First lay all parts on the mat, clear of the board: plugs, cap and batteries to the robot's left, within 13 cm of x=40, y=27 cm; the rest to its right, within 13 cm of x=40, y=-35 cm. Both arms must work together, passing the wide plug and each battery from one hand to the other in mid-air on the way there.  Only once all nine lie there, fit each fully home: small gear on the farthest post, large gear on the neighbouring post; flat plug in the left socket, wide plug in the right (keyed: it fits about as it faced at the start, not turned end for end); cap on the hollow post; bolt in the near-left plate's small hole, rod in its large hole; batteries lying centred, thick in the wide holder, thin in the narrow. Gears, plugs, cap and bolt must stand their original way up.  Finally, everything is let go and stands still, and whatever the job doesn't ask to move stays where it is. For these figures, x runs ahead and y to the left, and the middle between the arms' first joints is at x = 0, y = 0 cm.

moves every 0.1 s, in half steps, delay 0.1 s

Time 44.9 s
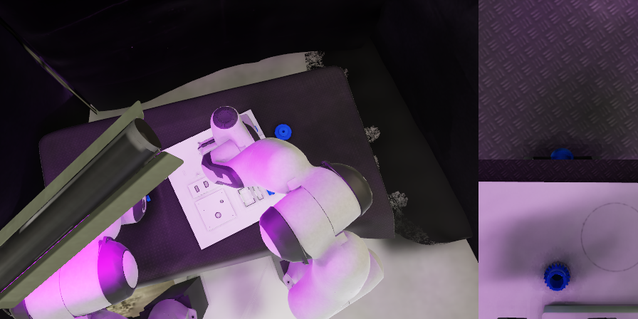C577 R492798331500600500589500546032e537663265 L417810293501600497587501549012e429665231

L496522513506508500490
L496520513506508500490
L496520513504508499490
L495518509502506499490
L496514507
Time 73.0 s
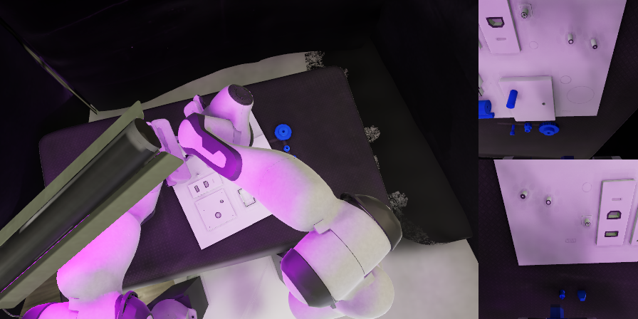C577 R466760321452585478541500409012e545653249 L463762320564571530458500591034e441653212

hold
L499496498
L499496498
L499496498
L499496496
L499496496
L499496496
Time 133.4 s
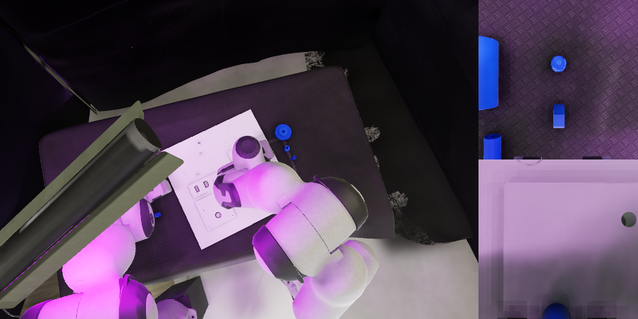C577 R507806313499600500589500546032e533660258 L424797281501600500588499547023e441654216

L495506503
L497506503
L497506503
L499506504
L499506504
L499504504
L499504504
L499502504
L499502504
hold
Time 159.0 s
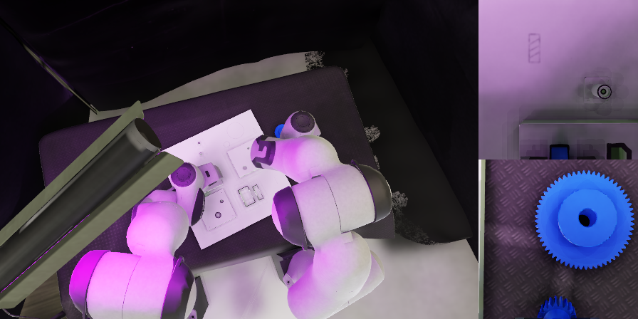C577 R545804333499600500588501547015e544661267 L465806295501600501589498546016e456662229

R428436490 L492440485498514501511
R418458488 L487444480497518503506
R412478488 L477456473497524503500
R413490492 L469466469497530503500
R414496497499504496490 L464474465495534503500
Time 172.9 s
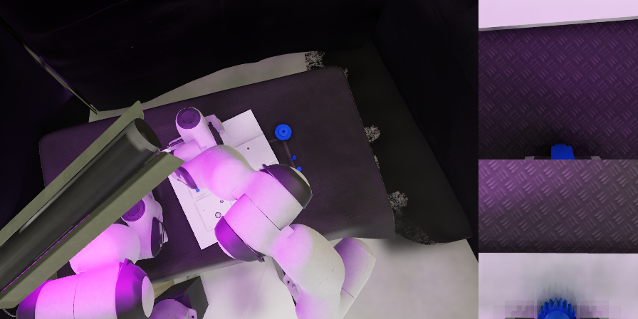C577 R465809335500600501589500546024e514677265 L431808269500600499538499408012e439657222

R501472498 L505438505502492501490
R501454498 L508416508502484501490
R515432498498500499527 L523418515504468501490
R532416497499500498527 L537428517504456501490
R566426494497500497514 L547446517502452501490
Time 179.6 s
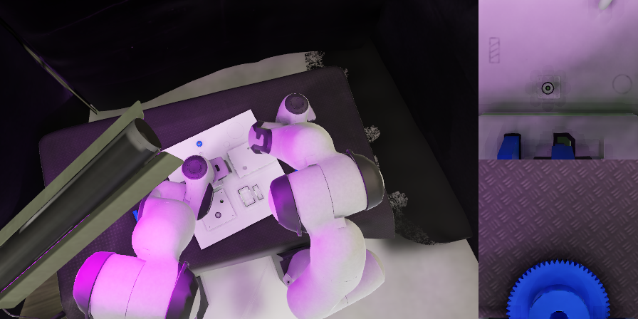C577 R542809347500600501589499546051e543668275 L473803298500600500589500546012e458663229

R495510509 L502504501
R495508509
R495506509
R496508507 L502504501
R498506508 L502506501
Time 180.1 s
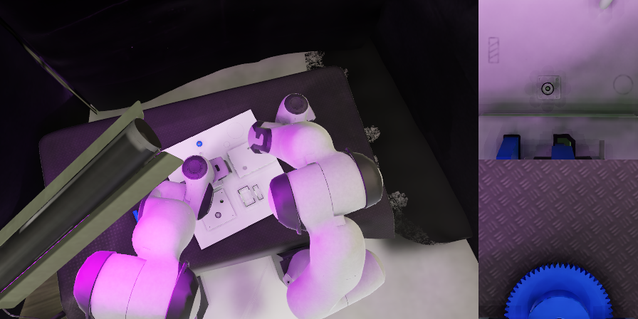C577 R542809347500600501589500546051e543669276 L473804298500600500589500546012e458663229

R501506504 L502504501
R501504504
hold
hold
L498502501
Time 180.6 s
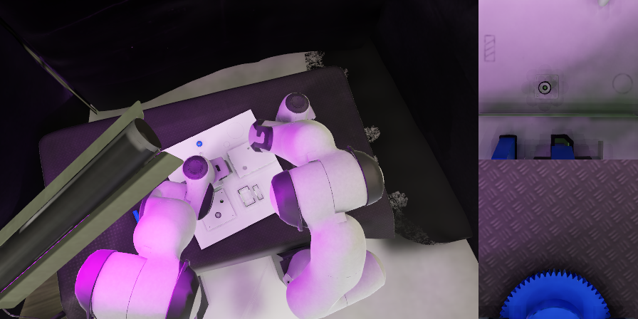C577 R542810348499600501589501546051e543669278 L473804298500600500589500546012e459663229

L500504500
L500504500
hold
hold
L500502500
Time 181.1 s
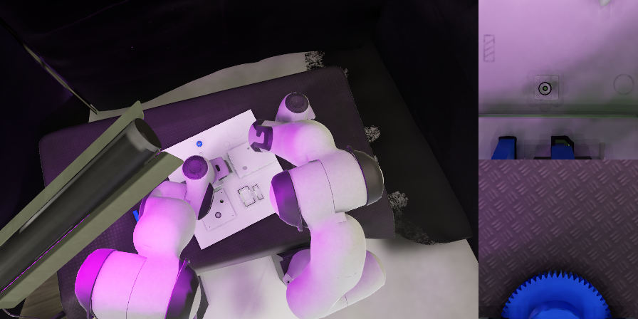C577 R542810348499600501589501546051e543669278 L473805298501600500589500546012e458664230

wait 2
L498502499
L500504500
L498506499
L498508499
L500506500
L500504500
hold
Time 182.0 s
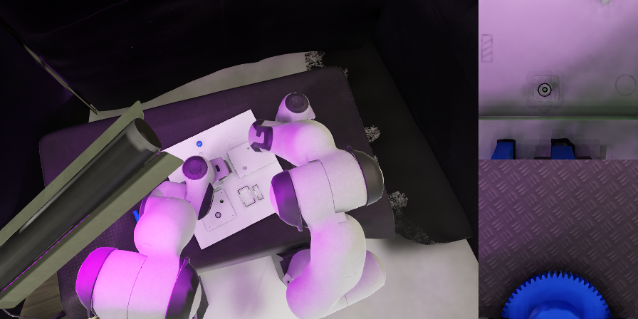C577 R542810348499600501589501546051e543669278 L473806298501600500589500546012e459664231

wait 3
L500504500
L500508500
L500510500
L500510500
L500510500
L500508500
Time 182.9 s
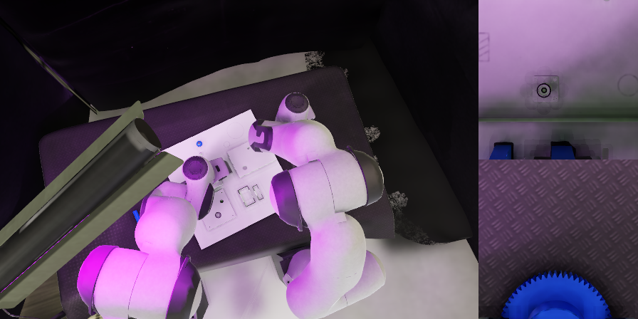C577 R542810348499600501589501546051e543669278 L473807298501600500589500546012e459665231

L500506500
L500506500
L500506500
L500508500
L500508500
L500508500
L500508500
L500508500
L500508500
L500508500
L500508500
L500508500
L500504500
L500498500
L500498500500500500514
L500498500500500500510
L500498500500500500510
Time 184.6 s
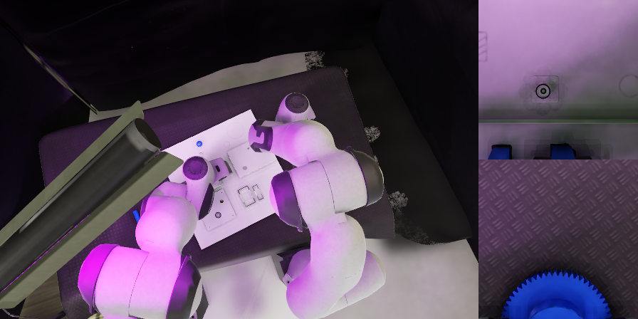C577 R542810348499600501589500546051e543669277 L473808298501600500589499546023e459665232

hold
L500496500
L500496500
L500496500
L500496500
L500496500
L501494498
L499492498
L499490498
L499470498
L499450498
L477430494500500500509
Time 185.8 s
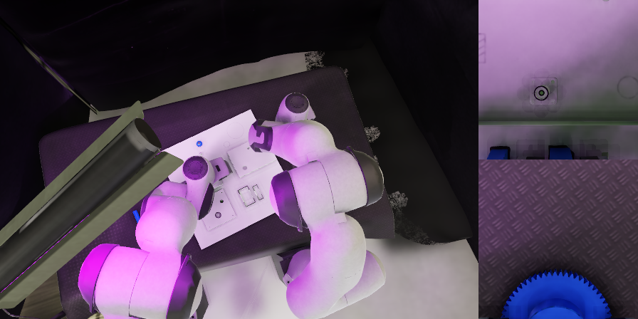C577 R542810348499600501589500546051e543669277 L473806299501600501589499546020e458664231

L454418487498500501509
L423430478498500501505
L402448471
L394466464
L424480466495500503500
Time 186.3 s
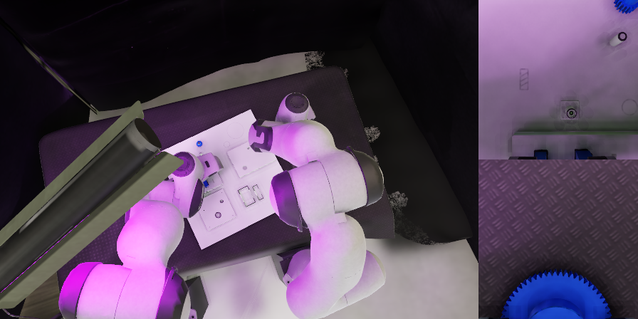C577 R542810348499600501589500546051e543669277 L462797300502600502589498546028e453659225

L428484467495502503500
L428486469
L415484470
L428486474
L425486473
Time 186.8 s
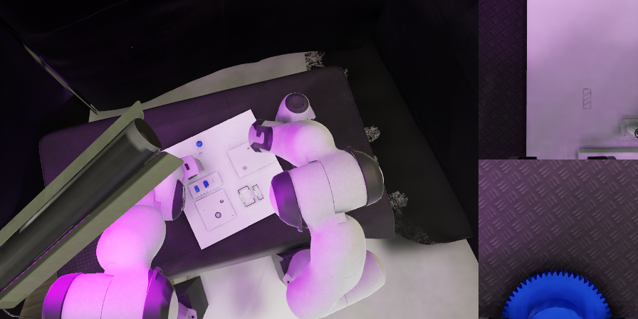C577 R542810348499600501589500546051e543669277 L447796297501600501589499546028e448658222

L423488472
L412488471
L431490472
L433496473
L441500475
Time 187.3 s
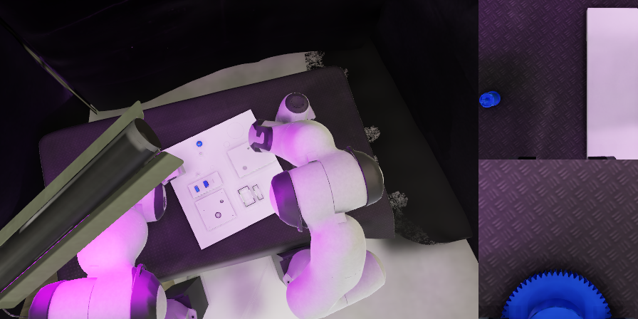C577 R542810348499600501589500546051e543669277 L432795295500600501589499546028e443657222

L444504476
L448506479
L466506482
L473510484
L479514486
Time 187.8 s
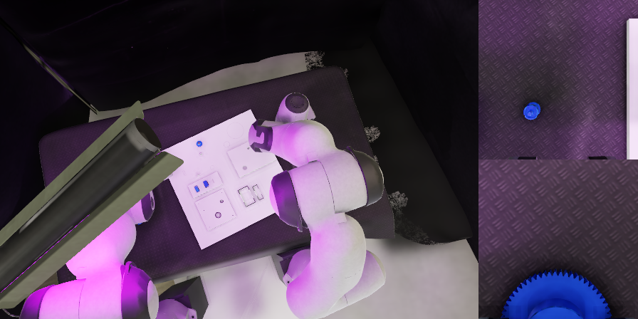C577 R542810348499600501589500546051e543669277 L424796293501600501589499546028e440657222

L479516488
L478518490
L477518492
L477518492
L479518494
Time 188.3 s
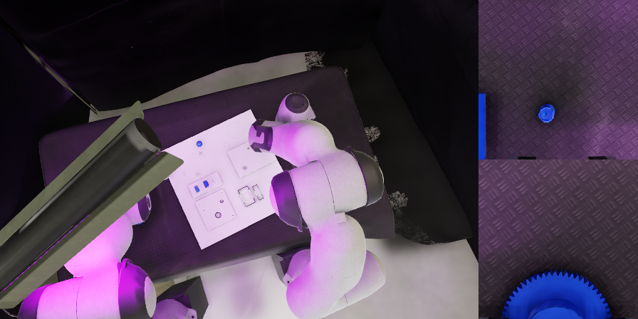C577 R542810348499600501589500546051e543669277 L420797292501600500589499546028e439658223

L483516495
L488512499
L492508500
L496506501
L496506501
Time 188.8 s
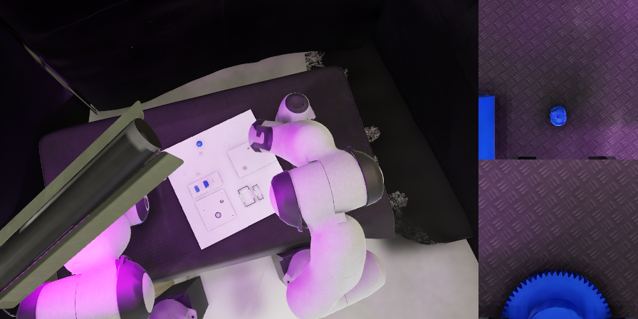C577 R542810348499600501589500546051e543669277 L419799291501600500589499546028e439658224

L496506501
L496506501
L496506501
L496506501
L498504499
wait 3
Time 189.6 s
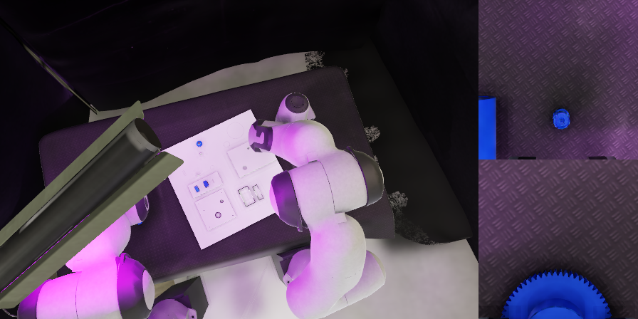C577 R542810348499600501589500546051e543669277 L418800291500600500589500546028e438659225

hold
R500500500498500499480 L497514510
R500500500498500499480 L490528520
R500500500498500499493 L490548522
L490562520
R500500500498500499467 L494564513
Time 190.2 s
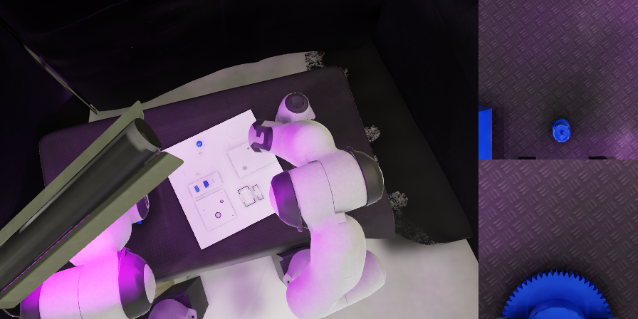C577 R542810348499600501589500546033e543669277 L417804294500600500589500546028e438662228

R500500500498500499467 L498558508
R500500500498500499468 L500540506
L502520507
R500480500 L502506507
R500460500 L505500505
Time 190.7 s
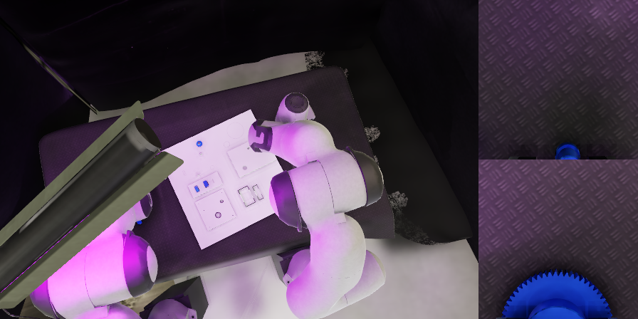C577 R542810348499600500589501546033e543668276 L416811294499600499589501545028e437667235

R491434495 L505498505
R482414491 L503498503
R457420476
R436434461
R429454451
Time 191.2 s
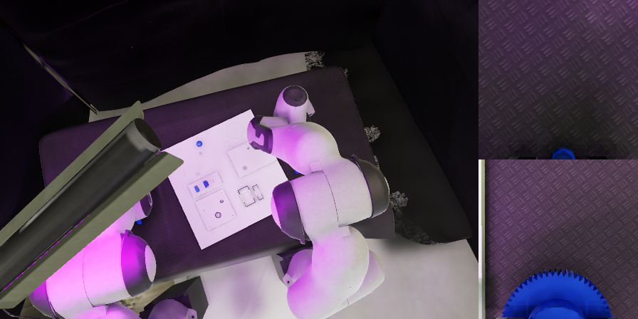C577 R537799348499600500589501545033e543664270 L416811295500600500589500546028e436667235

R421474447
R421486447
R423492447
R423494449
R420494451
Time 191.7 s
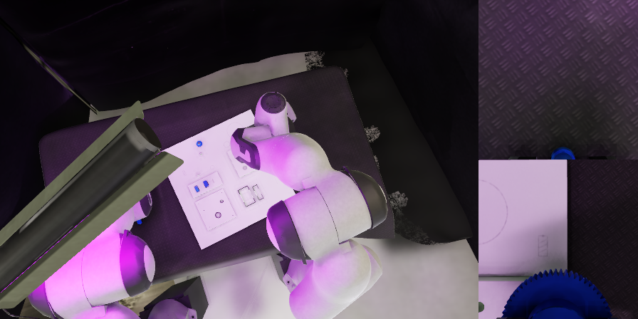C577 R521796340500600499589501545033e540660263 L416811295500600500589500546028e436667235

R418492452
R415492453
R415492453
R417494454
R417494454
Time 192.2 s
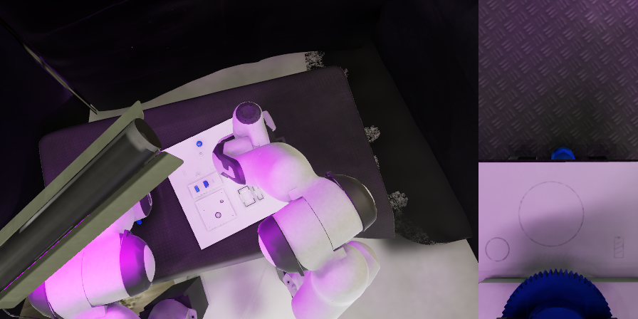C577 R504795332500600499589500545033e535660259 L416811295500600500589500546028e436667235

R415494455
R414494457
R413494461
R415496464
R422500468
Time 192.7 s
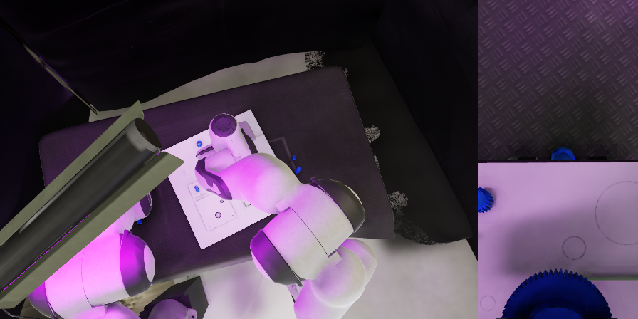C577 R488794323499600500589501545033e531660256 L416811295500600500589500546028e436667235

R430506474
R441512479
R452518487
R461520491502498499490
R472518496
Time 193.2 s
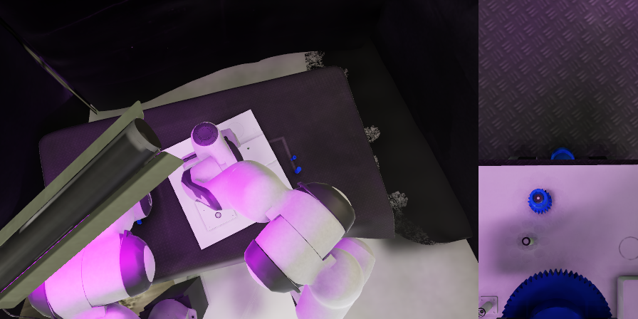C577 R477794318499600500589501545033e528661254 L416811295500600500589500546028e436667235

R475518499
R477518500
R477520500
R475520499
R475522499
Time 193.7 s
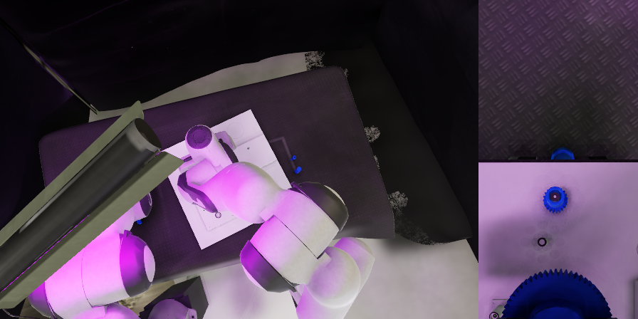C577 R474796316500600500589500545033e526662254 L416811295500600500589500546028e436667235

R477520500
R481516501
R486514504
R488512505
R490510506
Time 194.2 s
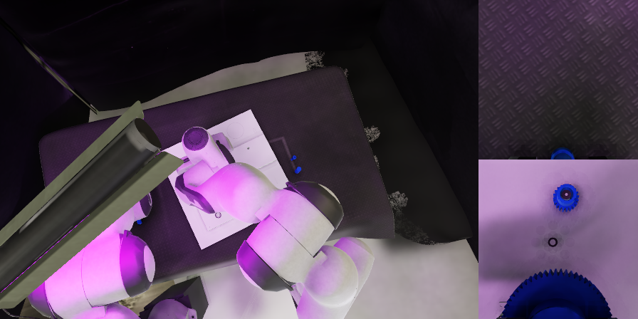C577 R473797316500600500589500546033e524663255 L416811295500600500589500546028e436667235

R490510506
R490510506
R495508505
R498506506
R501502504
R503498503
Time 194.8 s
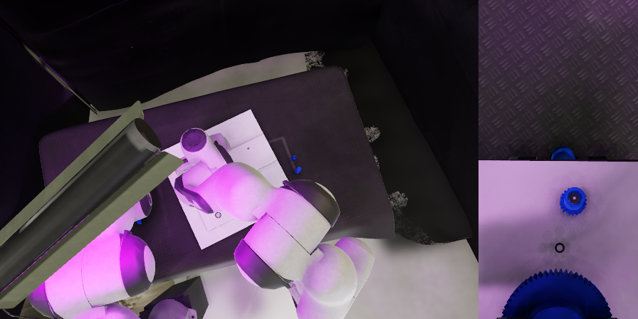C577 R471799316500600501589500546033e524664255 L416811295500600500589500546028e436667235

hold
hold
hold
R499496498
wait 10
R503500497
R503502497
R495506511
R488510528
R480514540
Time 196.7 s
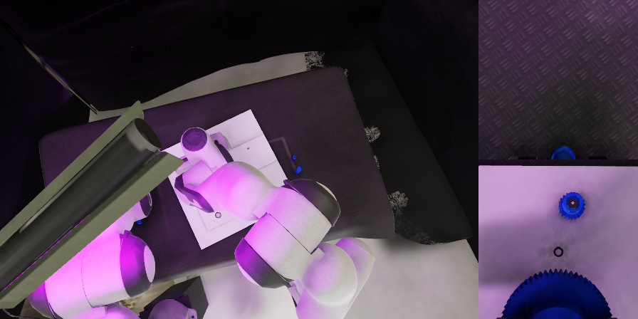C577 R471798317499600501589500546033e523664256 L416811295500600500589500546028e436667235

R478518550
R478524550
R483524537
R486530529
R488532521
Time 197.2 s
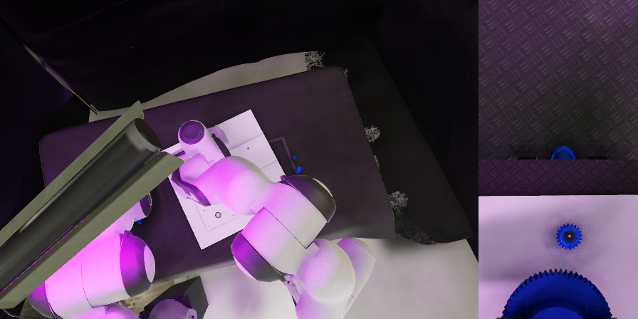C577 R468799323498600503589500545033e522666258 L416811295500600500589500546028e436667235

R488532520
R489530516
R492526512
R493522510
R493518510
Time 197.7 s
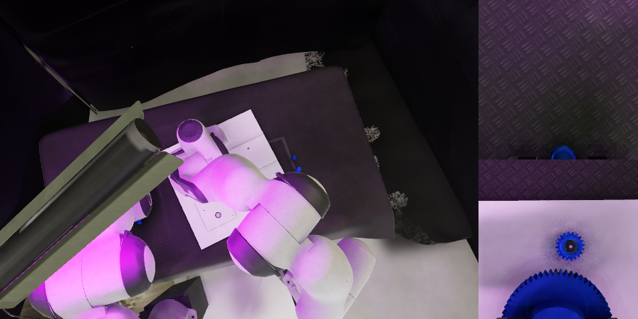C577 R468802324499600502589500545033e520668260 L416811295500600500589500546028e436667235

R493516510
R493514509
R495516509
R496516507
R496514505
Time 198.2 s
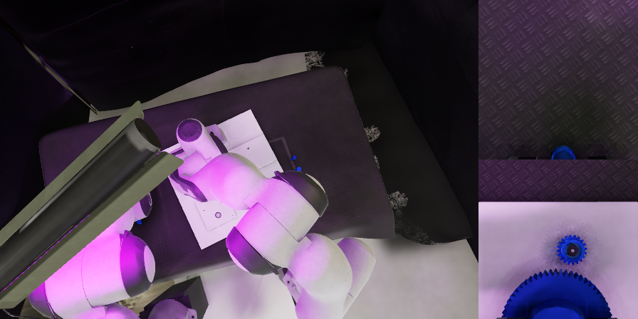C577 R467803325499600502589500546033e519669261 L416811295500600500589500546028e436667235

R497508503
R498504499
R498500499
R499500498
hold
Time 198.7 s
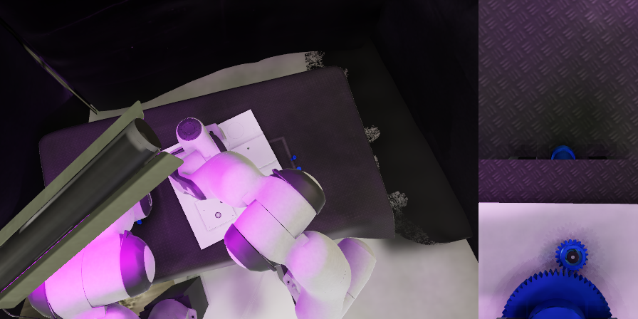C577 R467804326500600502589499546033e519671262 L416811295500600500589500546028e436667235

hold
hold
R500502500
R500504500
hold
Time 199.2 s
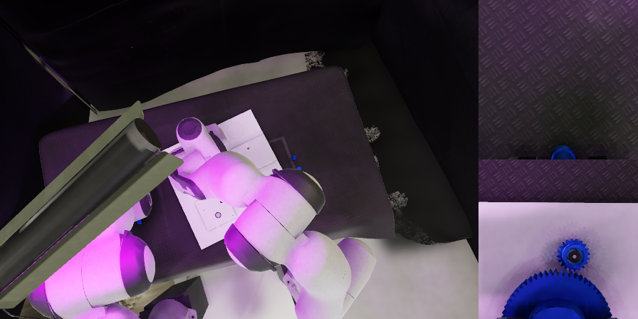C577 R467804325499600501589500546033e518671262 L416811295500600500589500546028e436667235

hold
R500504500
R500504500
R498506499
R498506501
R498506501
R499504502
hold
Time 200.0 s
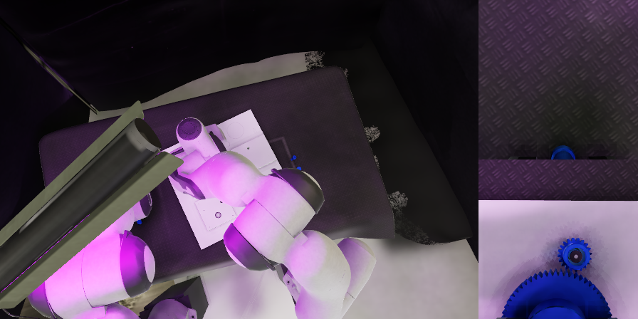C577 R467805325500600501589500546033e518671262 L416811295500600500589500546028e436667235

hold
R500504500
R500506500
R500510500502496501490
R500512500502492501490
R500514500502490501490
R500514500502488501490
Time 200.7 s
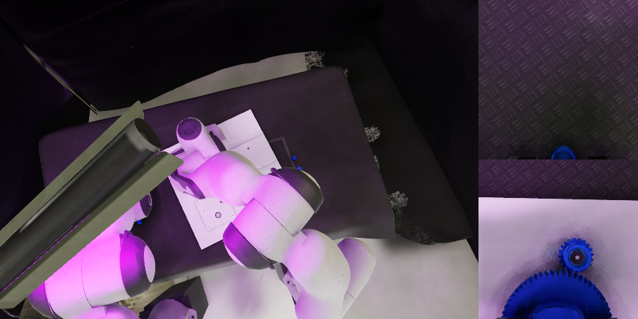C577 R467806325500600500587500549033e518672263 L416811295500600500589500546028e436667235

R500514500502488501490
R500514500502490501490
R500514500502494501490
R500512500
R500510500
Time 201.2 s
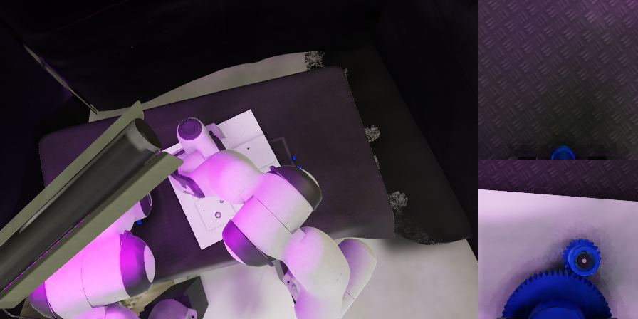C577 R467808325500600499585501553033e517673264 L416811295500600500589500546028e436667235

R500510500
R500508500
R500508500
R500510500
R500510500
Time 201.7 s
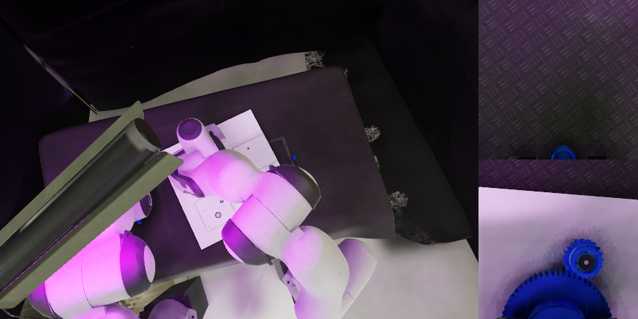C577 R467809325500600499585501553033e517674264 L416811295500600500589500546028e436667235

R500510500
R500510500
R500510500
R502510501
R502510501
R502510499
R502510499
R502510499
R502504501
R502498501
R502498501504498501514
R502498501504498501510
R502498501504498501510
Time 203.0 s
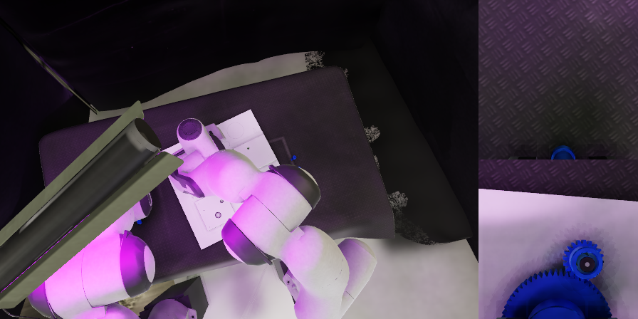C577 R466809326499600500585501553040e517674265 L416811295500600500589500546028e436667235

hold
R502496499
R504494499
R504494499
R505494497 L500500500500500500472
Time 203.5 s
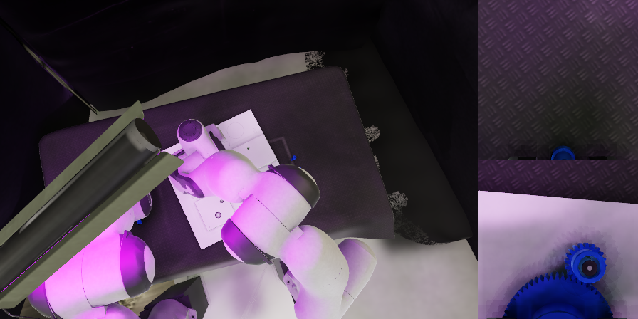C577 R466809326499600501585501553043e517674265 L416811295500600500589500546028e436667235

R505492497 L500500500500500500472
R502490499 L500500500500500500488
R502486499 L500500500500500500488
R502466499 L500500500500500500488
R502448499
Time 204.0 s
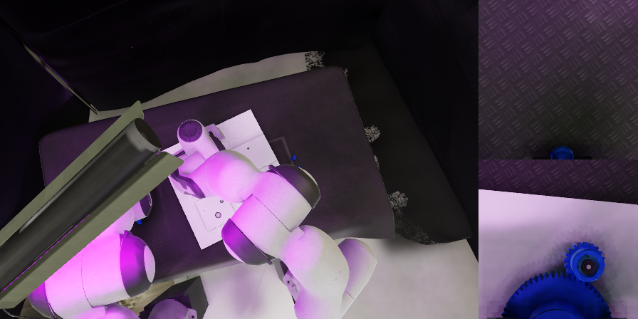C577 R466809326499600501584500554043e518673264 L416811295500600500589500546012e436666234

R514424496 L500482500
R527404493 L500464500
R557414489495504495500 L504448499
R583430486495506495500 L511436499
R599450482495506495500 L516434496
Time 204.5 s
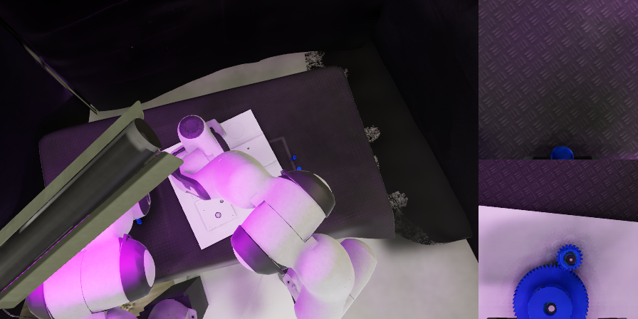C577 R470796327498600503584500554043e524666260 L416806296501600500589500546012e437664231

R608470478495506496500 L537442496
R610480479495504496500 L554452494
R607484480 L569462497
R579486485 L555476495
R577488486500502500485 L559484496
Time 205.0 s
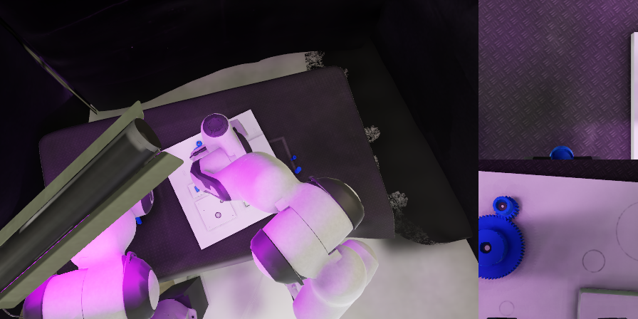C577 R489793324500600500586500552043e533659257 L425797298501600500589499546012e441659225

R578488487500502500485 L563492497
R591488486 L575494500
R574488489500502500505 L561496498
R577488491 L565496499
R580488489 L568496502
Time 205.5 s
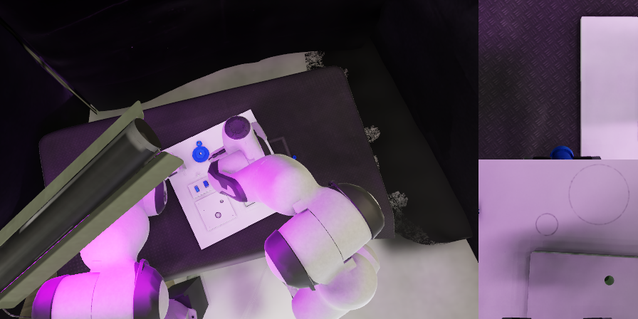C577 R503793323500600500586500550027e540656254 L437796299500600500589500546012e445658224

R590488490501502502500 L579496506
R573490491 L563496505
R575488490 L564498508
R580488489500502500500 L562502509
R590488490 L568504511
